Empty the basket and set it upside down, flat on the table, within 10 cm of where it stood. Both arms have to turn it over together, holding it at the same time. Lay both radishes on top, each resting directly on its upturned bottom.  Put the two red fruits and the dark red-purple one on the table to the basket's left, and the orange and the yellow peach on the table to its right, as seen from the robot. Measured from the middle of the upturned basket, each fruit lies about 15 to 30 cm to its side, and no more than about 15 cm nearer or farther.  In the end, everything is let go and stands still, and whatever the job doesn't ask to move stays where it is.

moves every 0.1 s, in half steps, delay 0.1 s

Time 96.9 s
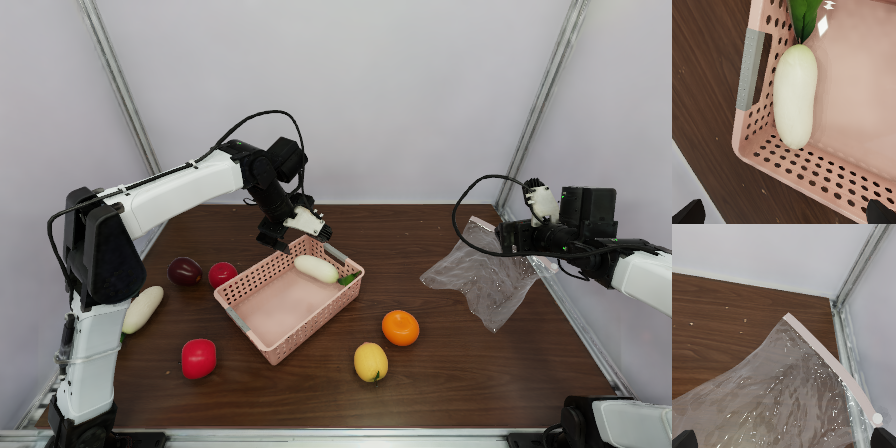C539 R603615386500549587598485508095 L480625387524593529456537418092

L498520500
L500518498
L502518498
L502514498
L500510498
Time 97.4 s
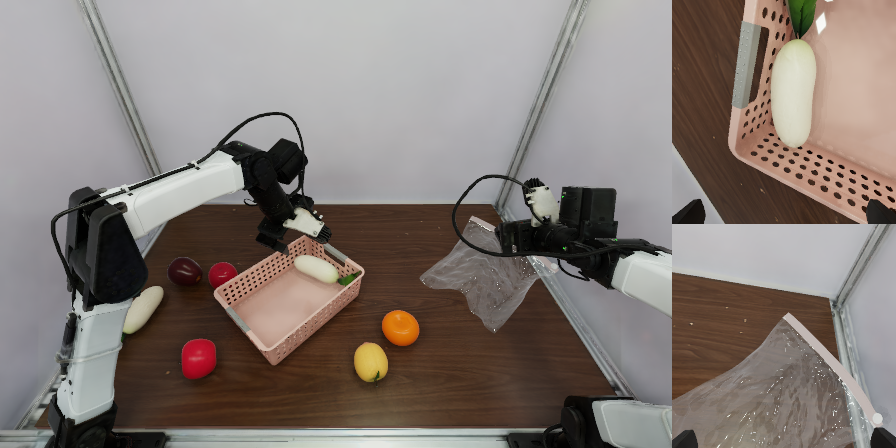C539 R603615386500549587598485508095 L480627387523593528456536418092

L500504498
hold
hold
L500500498498500500495
L500500498500500500495
L500500498500500500492
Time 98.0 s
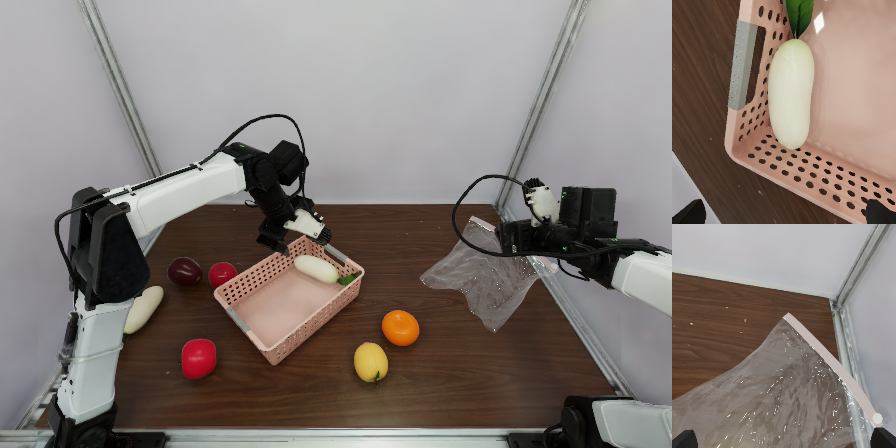C539 R603615386500549587598485508095 L480628387522593528456535417088

L500500500500500500492
L500500500500500500492
L500500500500500500492
L500500500500500500492
L500500500500500500492
